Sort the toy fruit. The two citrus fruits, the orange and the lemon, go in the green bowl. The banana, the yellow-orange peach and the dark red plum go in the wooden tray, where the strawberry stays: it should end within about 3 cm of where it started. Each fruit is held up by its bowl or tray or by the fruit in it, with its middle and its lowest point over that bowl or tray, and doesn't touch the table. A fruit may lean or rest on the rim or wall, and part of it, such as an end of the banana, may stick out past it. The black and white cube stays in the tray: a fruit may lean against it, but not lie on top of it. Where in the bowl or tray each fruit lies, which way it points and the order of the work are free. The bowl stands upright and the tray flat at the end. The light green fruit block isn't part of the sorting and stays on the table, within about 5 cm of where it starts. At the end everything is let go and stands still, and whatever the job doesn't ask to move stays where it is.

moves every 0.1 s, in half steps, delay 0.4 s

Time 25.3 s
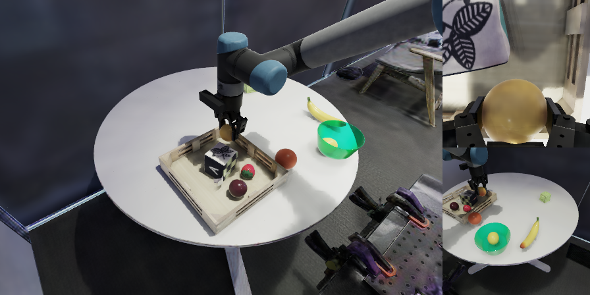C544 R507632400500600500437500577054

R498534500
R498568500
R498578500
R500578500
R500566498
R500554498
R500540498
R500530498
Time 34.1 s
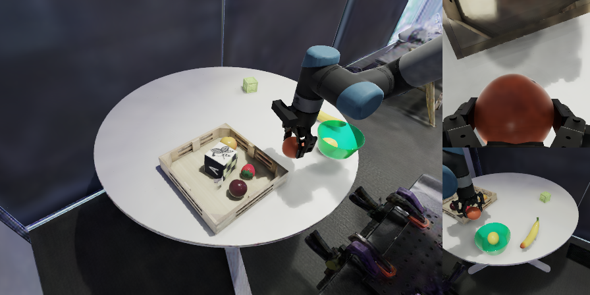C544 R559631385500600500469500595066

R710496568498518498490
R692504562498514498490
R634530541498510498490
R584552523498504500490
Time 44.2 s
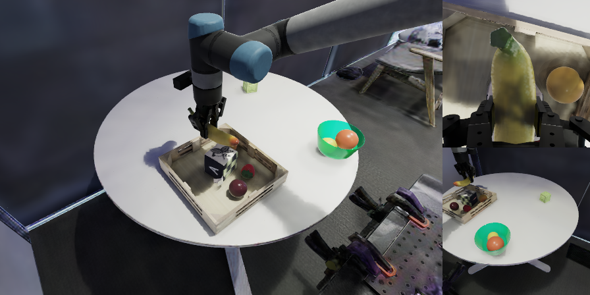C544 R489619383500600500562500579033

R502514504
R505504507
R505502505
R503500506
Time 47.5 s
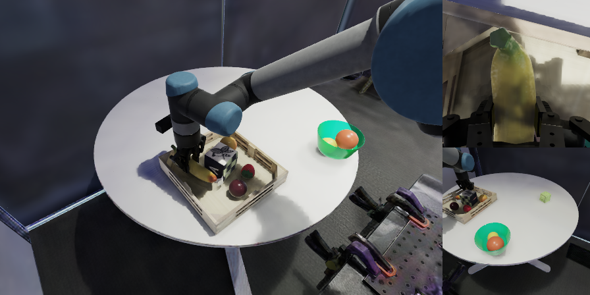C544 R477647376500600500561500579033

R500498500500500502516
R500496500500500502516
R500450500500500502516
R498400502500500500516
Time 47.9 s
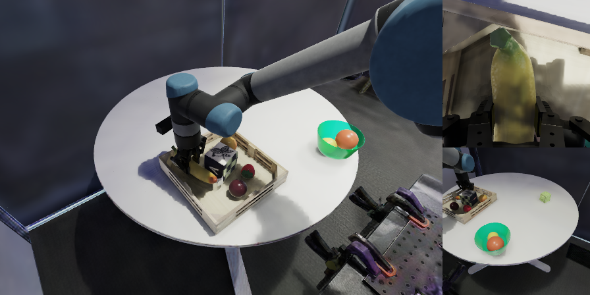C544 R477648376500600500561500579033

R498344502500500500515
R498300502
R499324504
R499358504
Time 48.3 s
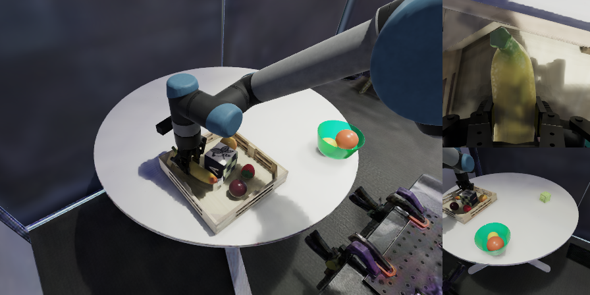C544 R477647376500600500561500579041

R500412502
R498456502
R499478504
R499488504
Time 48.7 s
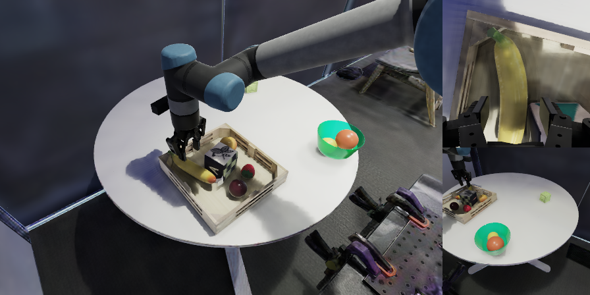C544 R477630376501600499561500579049

R499490504
R499490504
R499490504
R499490504
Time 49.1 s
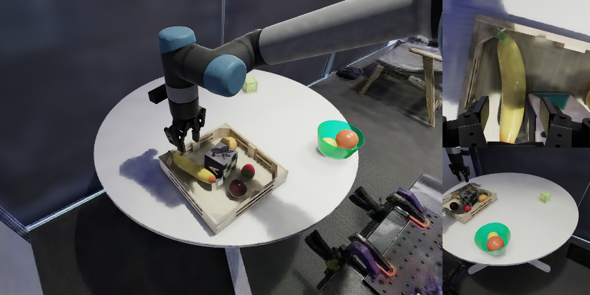C544 R477621376501600499561500579049

R499490504
R499492504
R498494502
R498496502
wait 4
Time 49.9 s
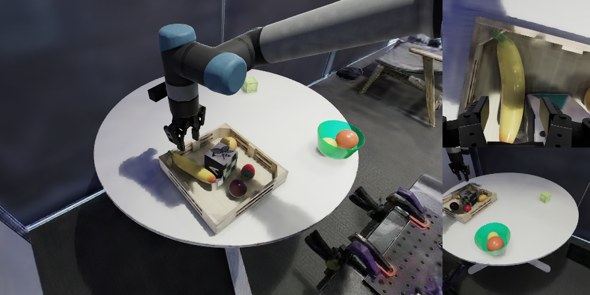C544 R477620376500600500561500579049

hold
hold
hold
hold
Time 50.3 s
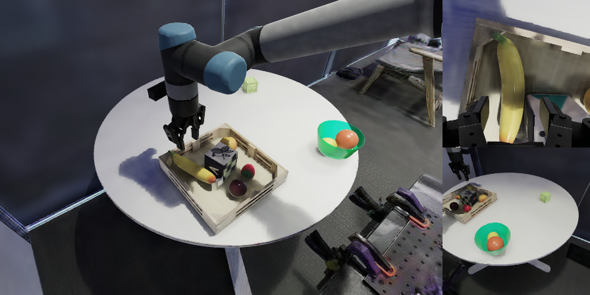C544 R477620376500600500561500579049

hold
hold
hold
hold
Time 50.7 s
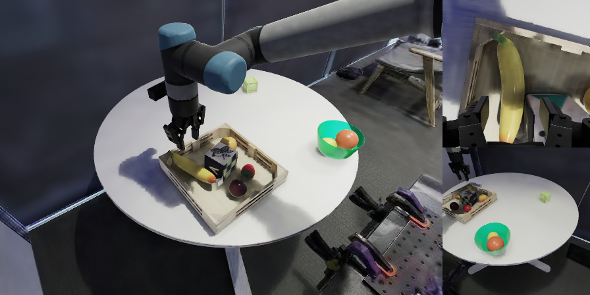C544 R477620376500600500561500579049

hold
hold
hold
hold
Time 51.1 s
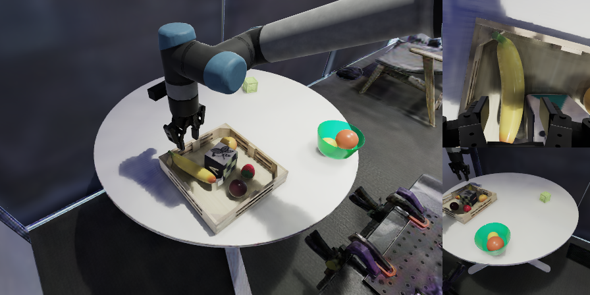C544 R477620376500600500561500579049

hold
hold
hold
hold
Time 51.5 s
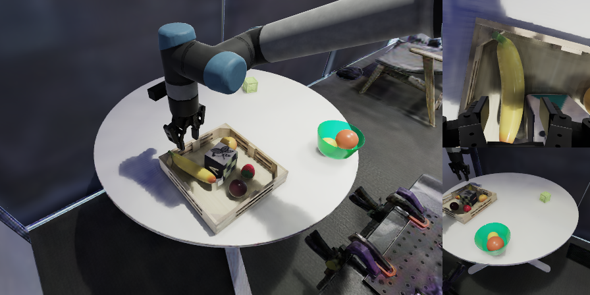C544 R477620376500600500561500579049

done
